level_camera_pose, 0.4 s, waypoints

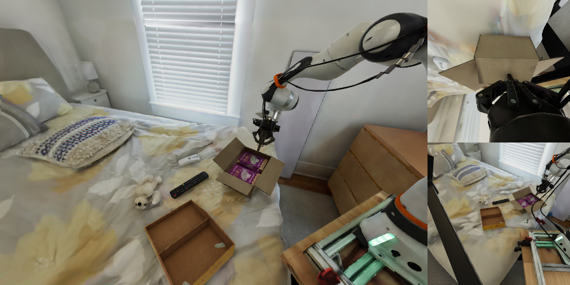R 263 498 684, -35 74 -58, 85 -1 -53, 0. Camera 624, 2 56 83, 100 -4 0
R566625421465574442585499447000

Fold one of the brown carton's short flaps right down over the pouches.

R563633419462574444583500444000
